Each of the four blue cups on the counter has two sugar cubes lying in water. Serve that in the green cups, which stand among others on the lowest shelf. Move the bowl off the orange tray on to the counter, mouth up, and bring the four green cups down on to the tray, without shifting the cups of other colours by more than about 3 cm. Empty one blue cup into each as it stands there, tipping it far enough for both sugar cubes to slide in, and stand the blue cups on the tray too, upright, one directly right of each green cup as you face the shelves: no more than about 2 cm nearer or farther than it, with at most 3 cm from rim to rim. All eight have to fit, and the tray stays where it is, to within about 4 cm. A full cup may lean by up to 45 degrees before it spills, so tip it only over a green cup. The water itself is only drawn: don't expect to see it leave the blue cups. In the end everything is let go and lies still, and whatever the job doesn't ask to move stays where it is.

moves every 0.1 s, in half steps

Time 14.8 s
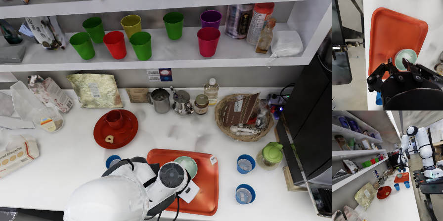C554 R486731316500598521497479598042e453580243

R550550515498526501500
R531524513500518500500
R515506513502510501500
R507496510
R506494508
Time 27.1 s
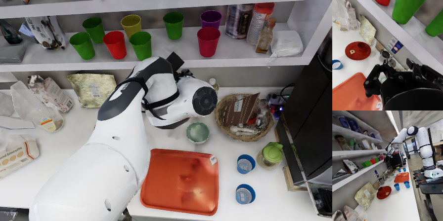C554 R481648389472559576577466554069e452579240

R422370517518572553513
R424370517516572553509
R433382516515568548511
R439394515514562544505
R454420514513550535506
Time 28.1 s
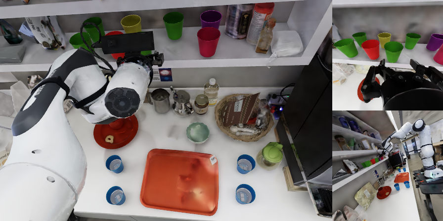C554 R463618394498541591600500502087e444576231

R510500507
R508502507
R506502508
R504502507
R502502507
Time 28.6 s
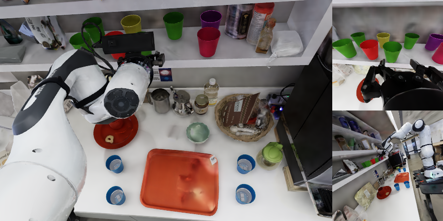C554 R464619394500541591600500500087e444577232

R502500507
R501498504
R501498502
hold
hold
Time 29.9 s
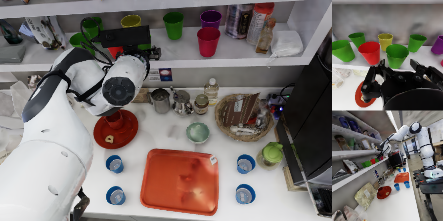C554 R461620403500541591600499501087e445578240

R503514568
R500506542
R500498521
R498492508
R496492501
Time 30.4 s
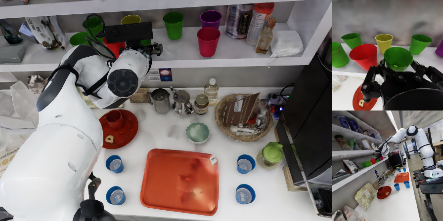C554 R462623412500541591600499500087e446581249

R496494499
R496498499
hold
hold
hold
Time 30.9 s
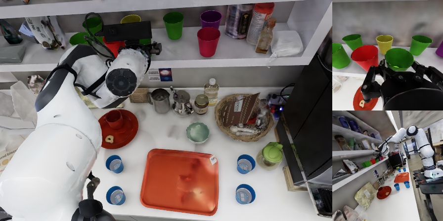C554 R461622412500541591600500500087e446581249

hold
hold
hold
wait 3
R499502498500500500460
R499502498500500500460
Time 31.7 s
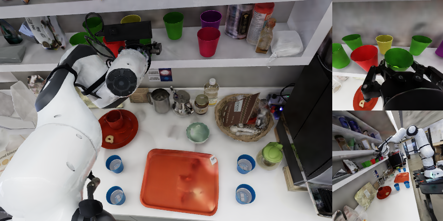C554 R461622412500541591600500500080e446581249

R499502498500500500460
R499502498500500500460
R499502498500498500460
R499502498500498500460
R499502498500498500460
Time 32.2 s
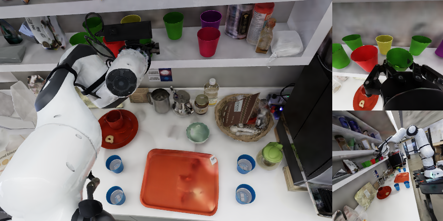C554 R461622412500540591600500500067e446581249

hold
hold
hold
hold
hold
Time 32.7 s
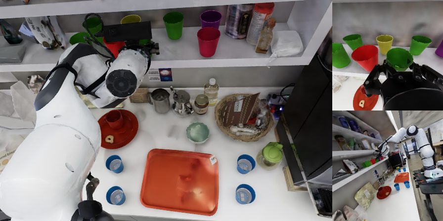C554 R461622412500540592600499500067e446581248

hold
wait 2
R501488490
R500472477
R500472435498496501490
R500474394498494501490
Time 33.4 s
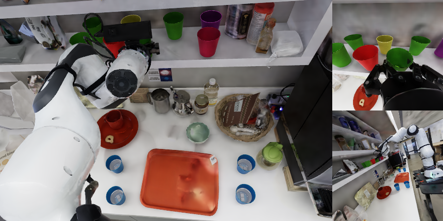C554 R461621409499541591600499501067e446580245

R497478362499474502490
R495480346500456500490
R497478362502452501490
R501480382502456499490
R499488418502472501490
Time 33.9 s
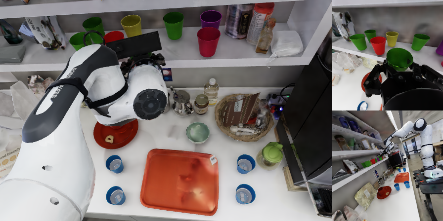C554 R462618389478541588597500525067e445576226

R494498450500484500490
R493500475500494500490
R493500488
R498498493
R498496493
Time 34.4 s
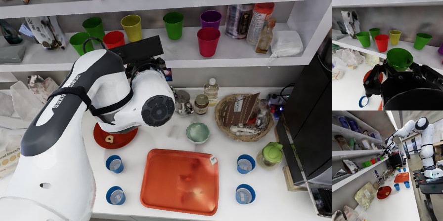C554 R461619385474541587596499529067e444576221

R498494493
R497494495
R499496496
hold
hold
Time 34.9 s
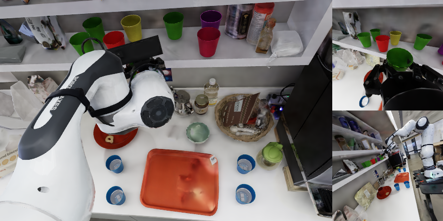C554 R460618384474541587596499529067e444576220

hold
hold
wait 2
R500522494500496500490
R500542487500494500490
R497584474500488500490
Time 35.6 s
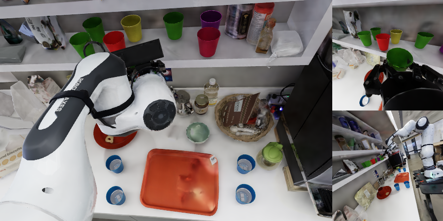C554 R460622383472541587595500531067e445576220

R496614463500484500490
R495642453501480498490
R494658448501478498490
R495666446501476498490
R494670448501476498490
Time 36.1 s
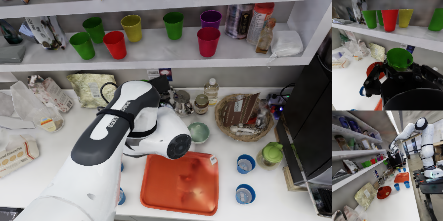C554 R459648373460541582590501543067e447576222

R496672451501476496490
R496672451501476496490
R497674453501476498490
R501674454501478498490
R505676456501478498490
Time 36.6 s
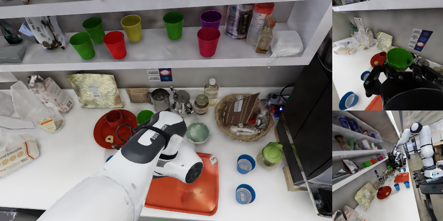C554 R456677363449541576583501556067e451577231

R505678456501478498490
R504678457501478498490
R506678460500478500490
R507672471500482500490
R508664481500486500490
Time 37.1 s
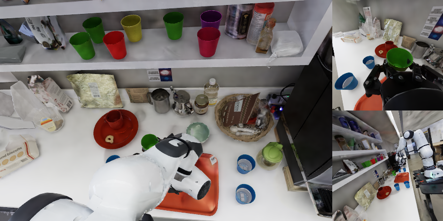C554 R455710351438541567574501567067e458584252

R509650496500492500490
R510640507
R511632514
R510628515
R508612515
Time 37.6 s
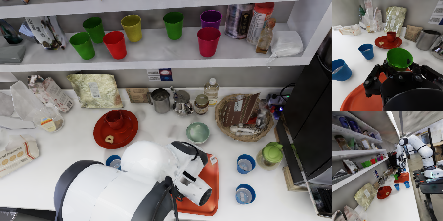C554 R455732350437542566572500569067e463596269

R506596514
R504574514
R504558514
R502538513
R501526511
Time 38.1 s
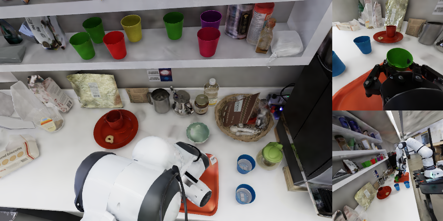C554 R456743350437542565572500570067e466604277

R502516509
R500512508
R500512506
R500512506
R501512504
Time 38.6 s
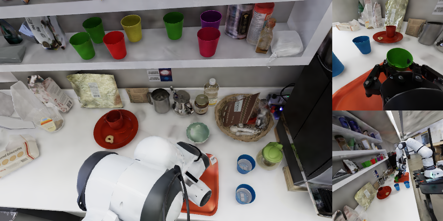C554 R456743351437541565572500569067e467605278

R501512502
R499508502
R499504502
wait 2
R499504498
R499504498
R499504498
R499504498
R499504498
R499504498
hold
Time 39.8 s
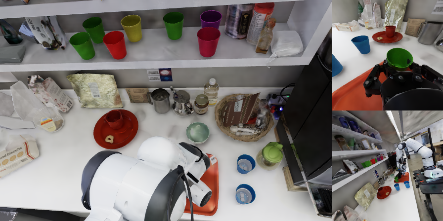C554 R456744352436540566572501569067e468606278

R499504498499498498515
R499504498499498498515
R499504498499498498515
R498502499501498498510
R501496502
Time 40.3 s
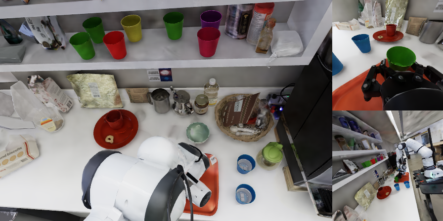C554 R455746351436541565572501570082e468607279

R503492505
R505490504
R504492501
R502492499
R501494498
R501494498
R515480484
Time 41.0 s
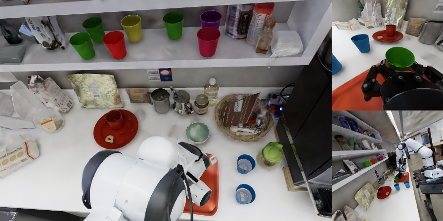C554 R456745352436541565572500570082e468606278

R528464469
R546434443
R557406421
R524374403499484504500
R485352394499472504500
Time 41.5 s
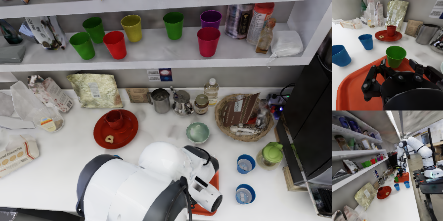C554 R464736342435544562568497573082e469599271

R427388379495452503500
R385432368494438500500
R363488357492430498500
R355530355491426495500
R364548366493428496505
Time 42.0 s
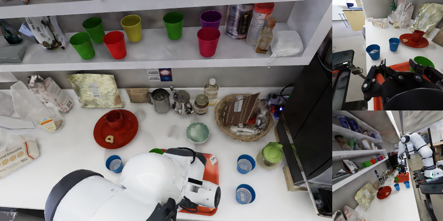C554 R446729319418548531534499594082e464590261

R377554378495430494505
R409550405495444494505
R435544425497458495500
R464530452499474498500
R484520470498486499500
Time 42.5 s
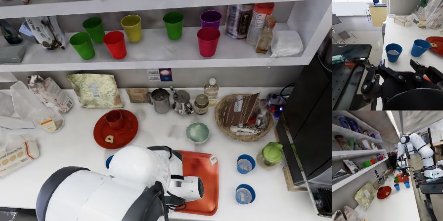C554 R430735305414550506507500600087e459591265

R495512482498492499500
R500508487
R499508489
R499506489
R498506491
